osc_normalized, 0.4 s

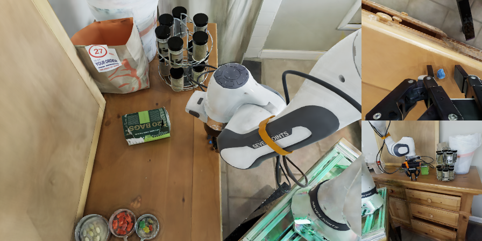R 348 112 14, 0 1 -100, -93 36 1, 34. Camera 163 399 794, 35 -30 -89, -65 -76 0

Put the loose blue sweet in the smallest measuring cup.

[-0.002, -0.002, 0.001, 0.000, -0.001, 0.004, 0.24]
